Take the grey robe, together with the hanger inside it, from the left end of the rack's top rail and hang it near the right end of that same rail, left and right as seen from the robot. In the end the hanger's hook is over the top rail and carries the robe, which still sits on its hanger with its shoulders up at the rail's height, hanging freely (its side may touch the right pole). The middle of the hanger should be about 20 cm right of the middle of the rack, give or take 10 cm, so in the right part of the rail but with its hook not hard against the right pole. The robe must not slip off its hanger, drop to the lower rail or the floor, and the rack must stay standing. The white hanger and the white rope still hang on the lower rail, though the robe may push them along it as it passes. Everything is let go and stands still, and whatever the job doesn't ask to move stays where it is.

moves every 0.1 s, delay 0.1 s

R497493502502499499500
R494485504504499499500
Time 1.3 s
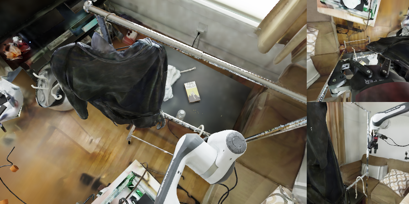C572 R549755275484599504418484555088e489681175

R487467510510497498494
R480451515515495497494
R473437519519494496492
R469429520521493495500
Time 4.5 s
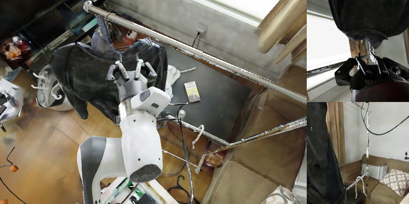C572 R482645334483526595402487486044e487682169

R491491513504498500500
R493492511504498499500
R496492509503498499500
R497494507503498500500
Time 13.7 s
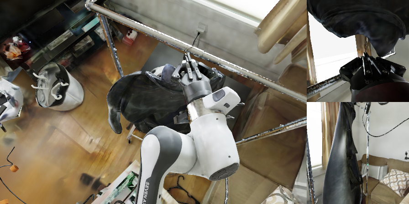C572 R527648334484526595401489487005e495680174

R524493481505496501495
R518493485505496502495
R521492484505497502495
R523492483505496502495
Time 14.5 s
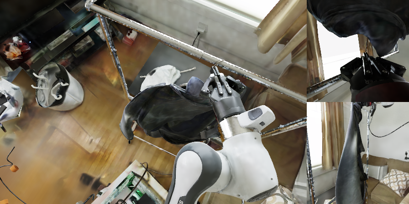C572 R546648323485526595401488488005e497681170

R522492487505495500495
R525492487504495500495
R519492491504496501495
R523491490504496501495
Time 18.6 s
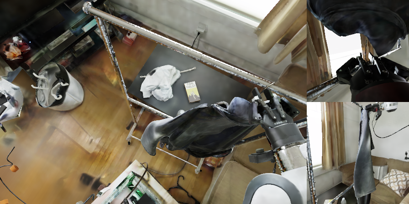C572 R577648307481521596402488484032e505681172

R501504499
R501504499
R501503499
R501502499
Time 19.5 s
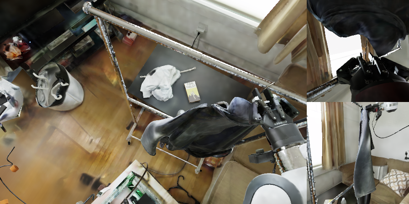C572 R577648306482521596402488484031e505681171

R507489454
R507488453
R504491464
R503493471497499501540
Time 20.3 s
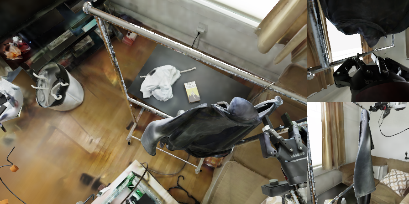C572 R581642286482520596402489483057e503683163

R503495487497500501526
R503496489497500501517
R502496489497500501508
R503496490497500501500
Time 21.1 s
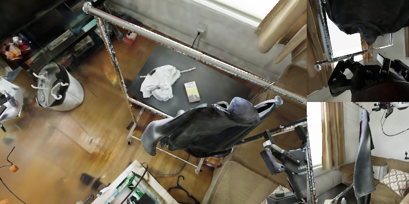C572 R582640280482520596402489484088e503683162

R501500498497500501500
R501500499497500501500
hold
R502499501
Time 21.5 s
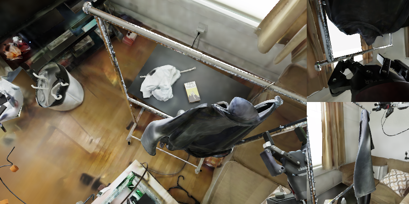C572 R582640279481521596402488484088e503683162

R502500502
R502500502
R501500502
hold
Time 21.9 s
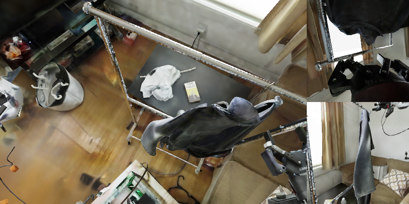C572 R582640279481522596402488484088e503683162

hold
hold
hold
hold
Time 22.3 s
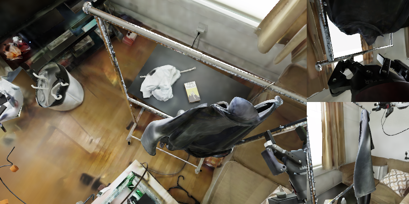C572 R582640280482522596402488484088e503683163

hold
hold
hold
hold
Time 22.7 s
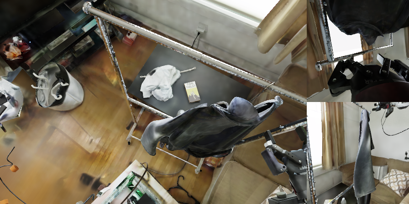C572 R582640280482522596402488484088e503683163

hold
hold
hold
hold
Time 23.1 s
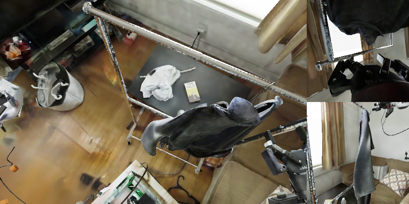C572 R582640280482522596402488484088e503683163

done
